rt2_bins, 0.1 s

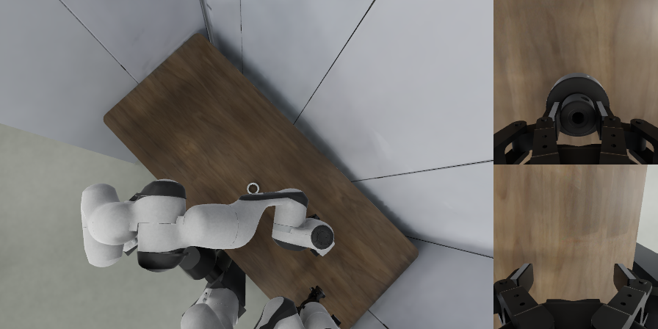R 275 -419 142, 0 0 -100, -100 -4 0, 80. L 457 -238 90, -1 -1 -100, -100 1 1, 33. Camera 384 -1 1290, 7 7 -99, 72 -70 0

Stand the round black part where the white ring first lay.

0 128 128 128 128 128 128 16 128 125 125 128 128 128 255
